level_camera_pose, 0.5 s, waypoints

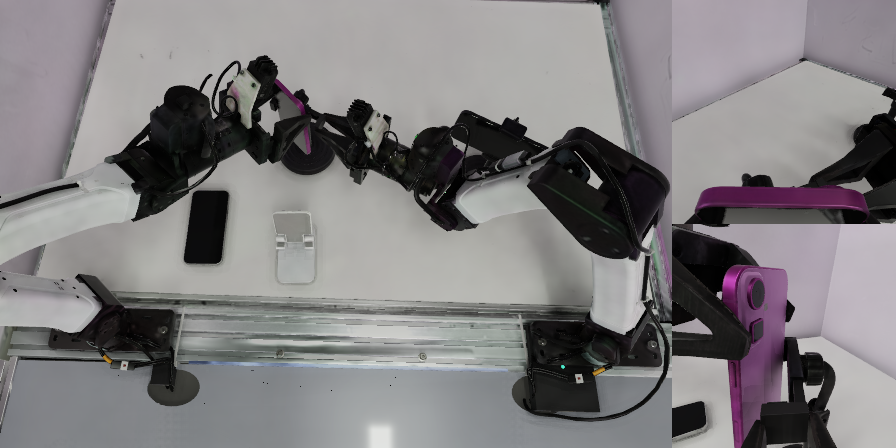R -19 699 446, -88 -4 47, 47 -8 88, 23. L -76 648 454, 73 26 63, 65 1 -76, 72. Camera 886, -1 93 37, 100 1 0
R495675361412496547547492588023 L481662364573526563565501424072

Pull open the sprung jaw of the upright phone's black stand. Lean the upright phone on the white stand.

R492675363412500547547493588013 L476662364582527550551506414060
